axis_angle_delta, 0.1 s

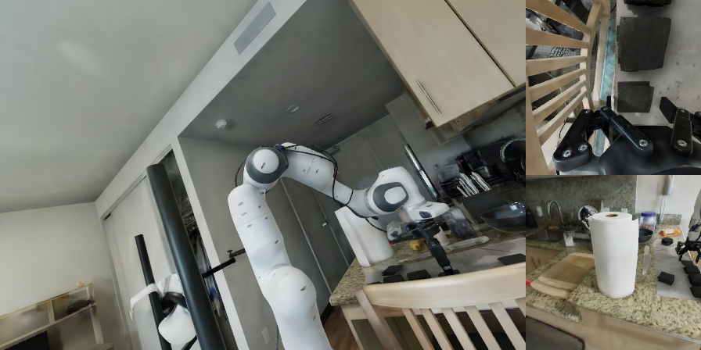R 475 -92 16, 0 1 -100, 79 61 0, 75. Camera -203 -599 346, 41 89 22, 87 -31 -38

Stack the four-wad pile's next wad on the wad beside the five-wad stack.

position: -0.4 2.6 2.7; rotation: 0.01 0.01 -1.00 3.6; gripper: 7.4
